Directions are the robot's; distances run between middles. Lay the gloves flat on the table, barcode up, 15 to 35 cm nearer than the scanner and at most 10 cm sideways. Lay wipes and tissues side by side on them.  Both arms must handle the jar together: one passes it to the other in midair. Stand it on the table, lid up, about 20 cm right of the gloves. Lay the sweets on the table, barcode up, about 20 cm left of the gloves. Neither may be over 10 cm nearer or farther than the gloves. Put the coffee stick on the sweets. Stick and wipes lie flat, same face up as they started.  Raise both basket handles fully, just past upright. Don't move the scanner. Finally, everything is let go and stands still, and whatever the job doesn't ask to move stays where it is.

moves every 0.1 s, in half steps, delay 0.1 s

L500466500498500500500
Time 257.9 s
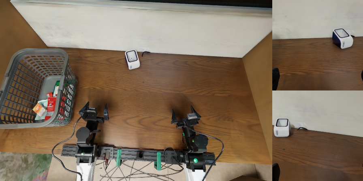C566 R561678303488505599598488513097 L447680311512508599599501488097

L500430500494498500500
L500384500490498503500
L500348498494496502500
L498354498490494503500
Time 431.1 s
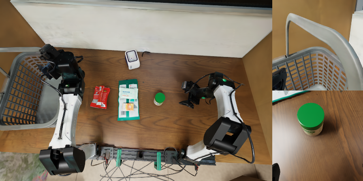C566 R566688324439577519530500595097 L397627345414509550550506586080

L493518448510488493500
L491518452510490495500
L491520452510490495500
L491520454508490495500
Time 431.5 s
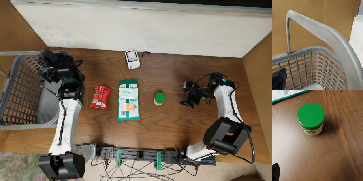C566 R566688324439577519530500595097 L397627340413508549549497587080

L491520456506490496500
L492520462504490496500
L490518469502490498500
L490518471500490498500
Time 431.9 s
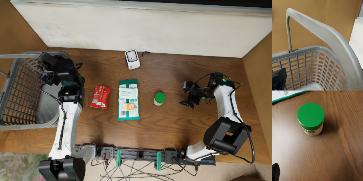C566 R566688324439577519530500595097 L397628338413508549549492587080

L490518473498490498500
L490516473498492498500
L490516473498492500500
L490516477496492500500
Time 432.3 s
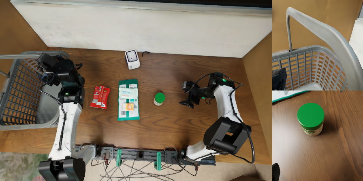C566 R566688324439577519530500595097 L397628337413508549548491587080

L491514485494492500500
L491514491494494500500
L494512494496496500500
L496508498
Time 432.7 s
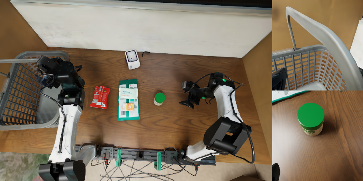C566 R566688324439577519530500595097 L397628334412508547546491588080

L498506500
L498506500
L498506500
L500504500
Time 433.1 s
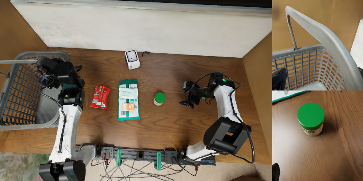C566 R566688324439577519530500595097 L396629334412508546545491589080

L498504500
L498504500
L500504500
L500504502
L500504502
L500504502
L523500509
L545498515
L565492520
L576482527
